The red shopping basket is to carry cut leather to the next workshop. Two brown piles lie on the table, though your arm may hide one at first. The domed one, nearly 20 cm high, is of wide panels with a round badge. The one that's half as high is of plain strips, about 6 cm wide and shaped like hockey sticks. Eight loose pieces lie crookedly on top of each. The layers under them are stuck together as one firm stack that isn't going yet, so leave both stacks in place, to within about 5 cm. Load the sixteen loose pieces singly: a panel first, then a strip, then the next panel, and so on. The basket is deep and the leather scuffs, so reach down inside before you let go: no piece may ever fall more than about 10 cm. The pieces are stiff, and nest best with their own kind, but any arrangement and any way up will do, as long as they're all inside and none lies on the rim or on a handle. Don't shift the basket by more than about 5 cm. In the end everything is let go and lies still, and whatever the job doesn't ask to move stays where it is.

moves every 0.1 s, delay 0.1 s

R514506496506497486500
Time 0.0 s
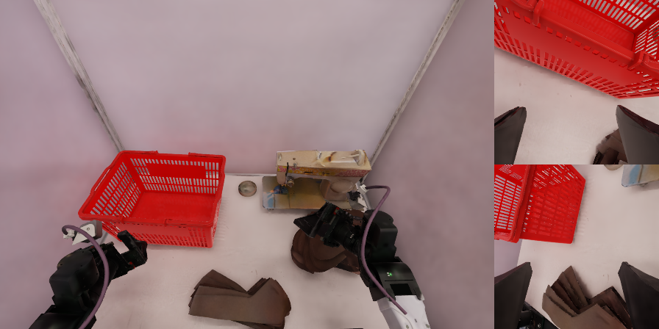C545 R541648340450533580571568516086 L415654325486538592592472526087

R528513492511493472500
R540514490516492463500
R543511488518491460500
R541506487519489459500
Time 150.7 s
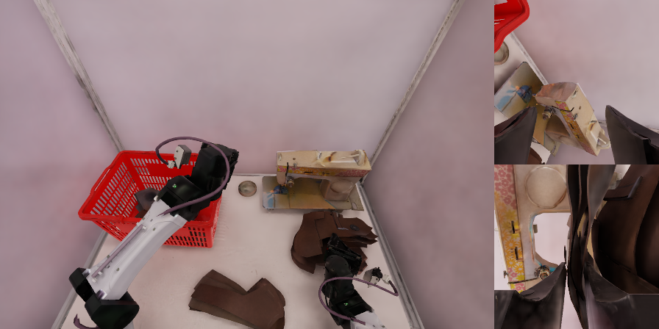C545 R575682347552520583502597476016 L483620378491534594534413535066

R505520504
R505520501
R504513499
R504511497
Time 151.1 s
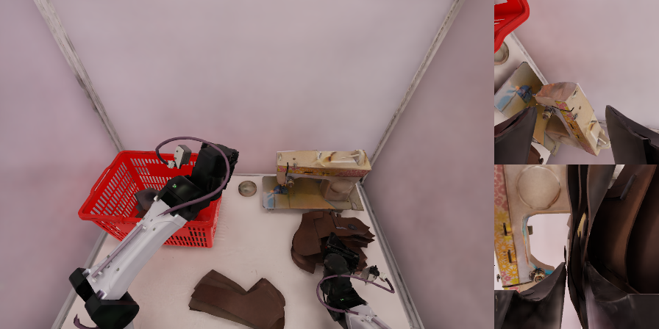C545 R576686349551520583501597476016 L483620378491534594534413535066

R504510496
R503510495498500498514
R503511495497500497511
R504512494496500497510
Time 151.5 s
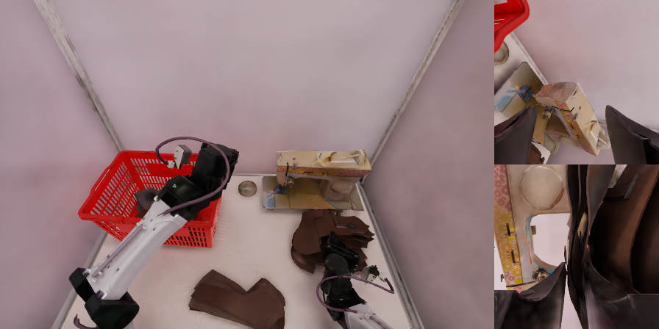C545 R576685350551518584500598479026 L483620378491534594534413535066

R504515493495500497500
R504516494494500497500
R502512495495500497500
R499506495497500498500
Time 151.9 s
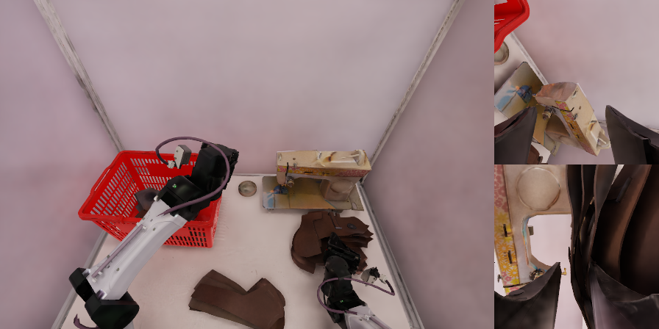C545 R577688349551519584502597477026 L483620378491534594534413535066

R497504493
R494503488
R493502484
R493503481498502499500
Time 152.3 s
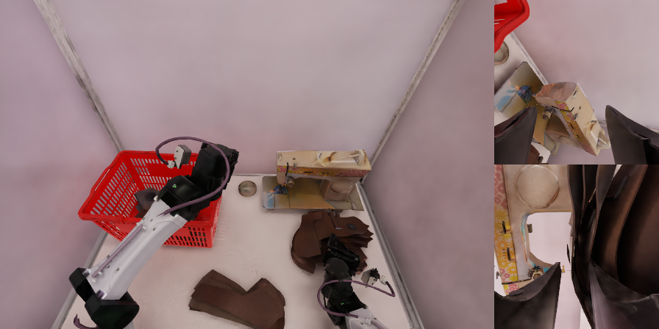C545 R574686347549517585503598478026 L483620378491534594534413535066

R496508480496504499500
R499512482495505499500
R502513485494505499500
R505513489494505499500
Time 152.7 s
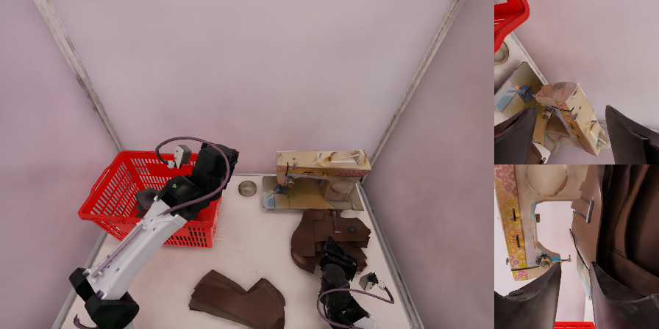C545 R571685344548516586503598480026 L483620378491534594534413535066

R506512492495505499500
R505511494496504499500
R504509496496503499500
R503508496497503499500
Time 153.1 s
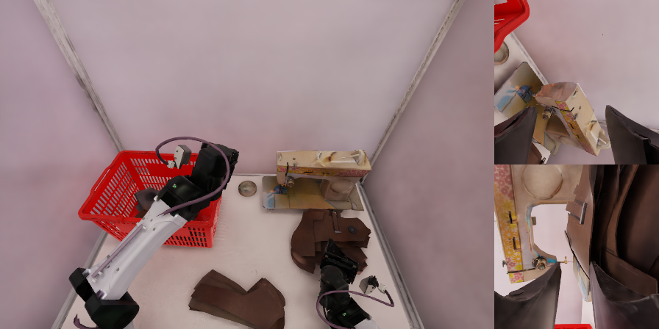C545 R572686342550518585503598478026 L483620378491534594534413535066

R503508496497502499500
R502506497497502499500
R502504498
R502503499
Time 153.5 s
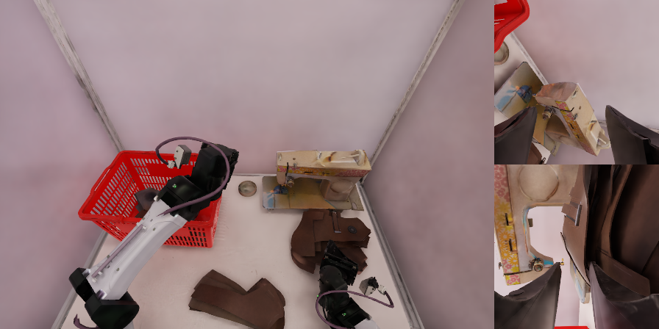C545 R572687341551519584503597476026 L483620378491534594534413535066

R500500500
hold
R500498501
R499497501
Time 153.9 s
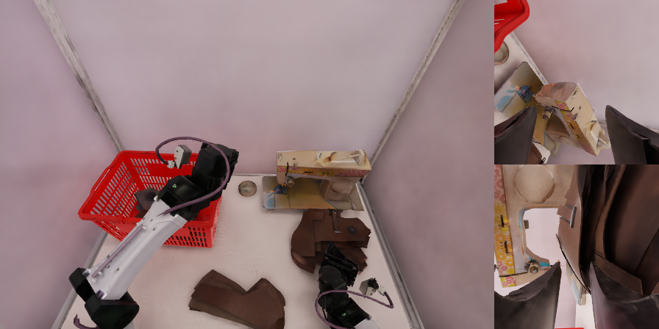C545 R573688341552520583503597474026 L483620378491534594534413535066

R499497501
R499497501
R499498501
R499498501
R499498501
R499497501
R499497501
R499497501
R500497501
R500497501
R500497501
hold
R512504498491502498500
R525510494481505496500
R541508496474509497500
R548508497469511499500
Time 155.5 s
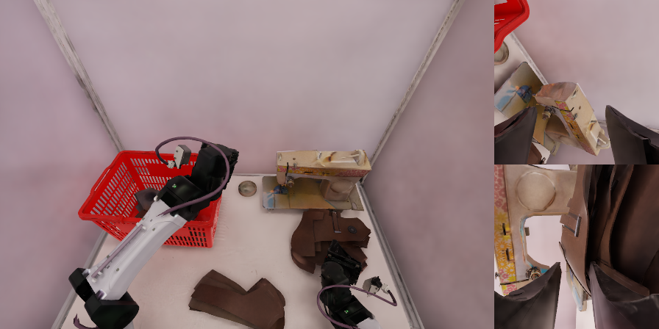C545 R579684342558524577501595470026 L483620378491534594534413535066

R541513500471509500500
R530517502474506501500
R513522498480501501500
R503519496486498501500
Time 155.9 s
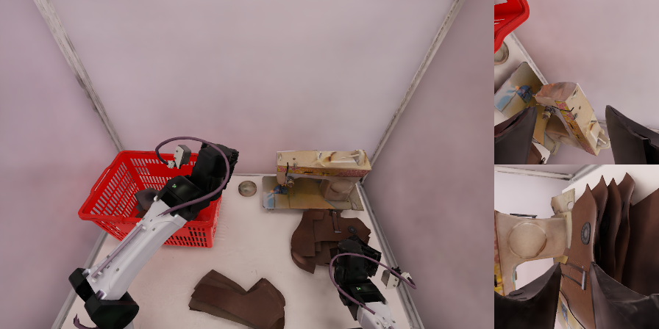C545 R592684343568540562495587451026 L483620378491534594534413535066

R499513494492497501500
R498510495494498501500
R499508496495498501500
R500507496496499501500
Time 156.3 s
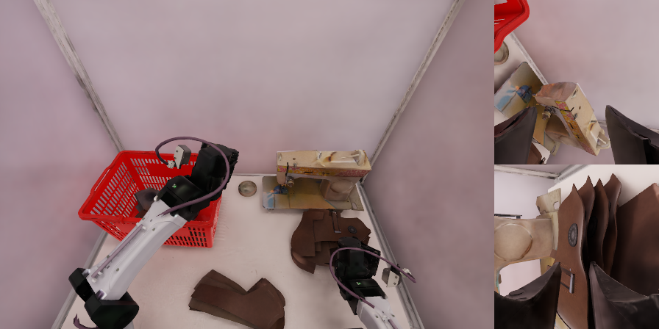C545 R592686343567542561495585447026 L483620378491534594534413535066

R500505497497499500500
R500503499
hold
hold
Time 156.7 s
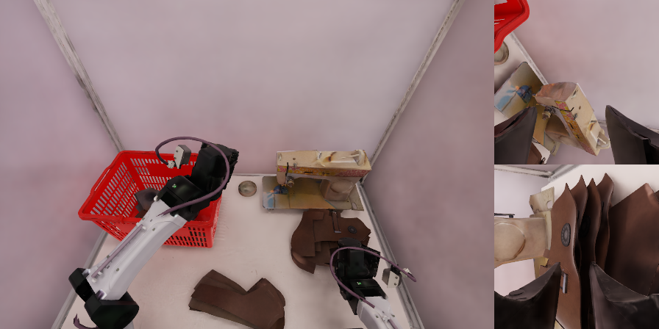C545 R592687342566545560495583445026 L483620378491534594534413535066

hold
R504501502500499501500
R507501505501498502500
R509501507501498502500
